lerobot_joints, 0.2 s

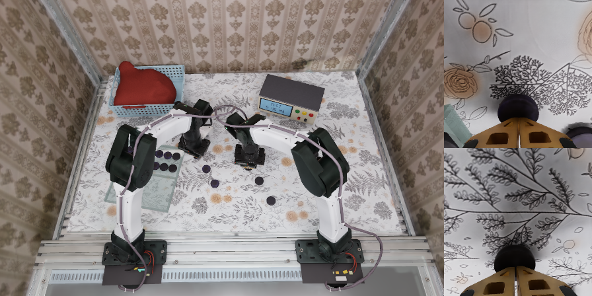R joints 39 116 83 -56 0 48, 292 -70 22, 0 0 -100, -17 -99 0, 0. L joints -30 119 87 -58 0 -3, 341 122 22, 0 0 -100, -43 -90 0, 0. Camera -156 -6 944, 49 3 -87, 0 -100 -4
{"right_j1.pos": 38.8, "right_j2.pos": 116.4, "right_j3.pos": 82.5, "right_j4.pos": -55.7, "right_j5.pos": -0.2, "right_j6.pos": 48.4, "right_grip.pos": 0, "left_j1.pos": -29.6, "left_j2.pos": 119.4, "left_j3.pos": 86.9, "left_j4.pos": -57.6, "left_j5.pos": -0.4, "left_j6.pos": -2.8, "left_grip.pos": 0}

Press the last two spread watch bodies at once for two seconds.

{"right_j1.pos": 39.6, "right_j2.pos": 114.5, "right_j3.pos": 85.9, "right_j4.pos": -60.4, "right_j5.pos": 1.5, "right_j6.pos": 49.8, "right_grip.pos": 0, "left_j1.pos": -29.3, "left_j2.pos": 117.7, "left_j3.pos": 90.0, "left_j4.pos": -61.5, "left_j5.pos": -0.1, "left_j6.pos": -2.0, "left_grip.pos": 0}
